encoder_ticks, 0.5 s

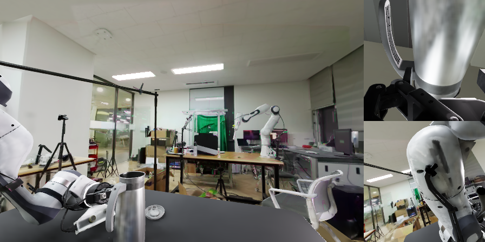R joints 69 85 -40 -84 -26 79 135, 481 50 177, -9 -95 29, 99 -10 -2, 88. Camera 95 -324 366, 91 40 9, 40 -92 1
2830,3010,1595,1096,1749,2941,3583,88

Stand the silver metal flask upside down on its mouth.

2832,2962,1597,999,1738,3019,3623,88
